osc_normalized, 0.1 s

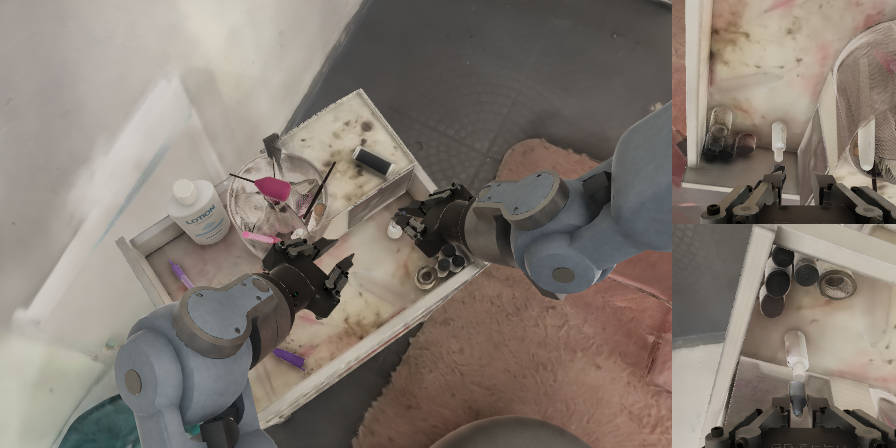R 502 -149 87, 51 13 -85, -26 97 0, 14. L 499 -49 151, 13 -63 -76, 98 17 2, 24. Camera 366 63 876, 22 -17 -96, -61 -79 0

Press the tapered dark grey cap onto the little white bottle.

[-0.001, -0.002, 0.000, 0.000, 0.000, 0.000, 1.00, 0.005, 0.039, -0.023, 0.061, -0.074, -0.049, 0.58]
